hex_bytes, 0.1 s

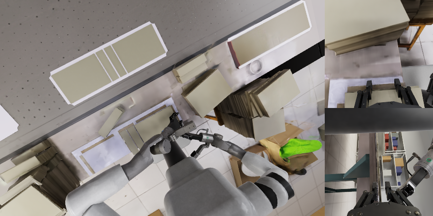R 257 805 -299, -97 0 23, 0 -100 -1, 16. L 245 781 -193, 57 76 30, 46 0 -89, 45. Camera 810, 19 97 -17, 98 -19 0

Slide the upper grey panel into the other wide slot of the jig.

800800800800800800C438067FD8028008008005CC
